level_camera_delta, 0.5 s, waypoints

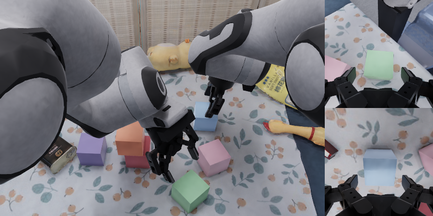R 150 707 618, -21 98 1, -8 0 -100, 85. L 60 684 381, 42 81 -41, -70 1 -71, 85. Camera 804, 1 76 65, 100 -1 0

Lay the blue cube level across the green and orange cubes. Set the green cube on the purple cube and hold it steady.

R500504501500500500500 L503515499499509500500
